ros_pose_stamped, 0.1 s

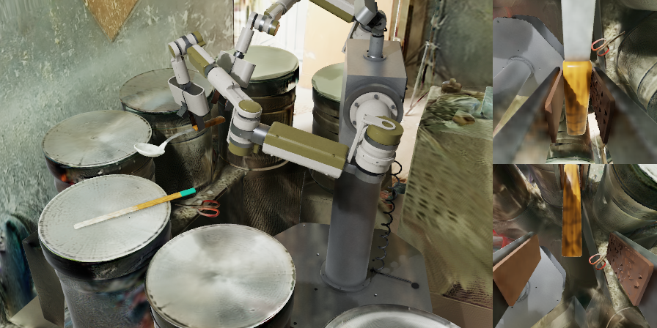R 482 -90 1035, 31 38 -87, 77 -63 0, 60. L 545 -7 992, -16 -19 -97, 77 -63 0, 22. Camera 163 1613 1967, 11 -82 -56, -99 -13 0
right_pose: {position: {x: 0.4817, y: -0.0895, z: 1.0345}, orientation: {x: -0.874, y: -0.414, z: -0.229, w: 0.111}}
right_gripper: {position: 0.0601}
left_pose: {position: {x: 0.5455, y: -0.0068, z: 0.9923}, orientation: {x: 0.897, y: 0.425, z: -0.114, w: 0.053}}
left_gripper: {position: 0.0218}

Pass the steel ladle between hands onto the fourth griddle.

right_pose: {position: {x: 0.4814, y: -0.0878, z: 1.0324}, orientation: {x: -0.875, y: -0.412, z: -0.229, w: 0.113}}
right_gripper: {position: 0.0598}
left_pose: {position: {x: 0.5451, y: -0.0108, z: 0.9914}, orientation: {x: 0.897, y: 0.425, z: -0.110, w: 0.053}}
left_gripper: {position: 0.0000}
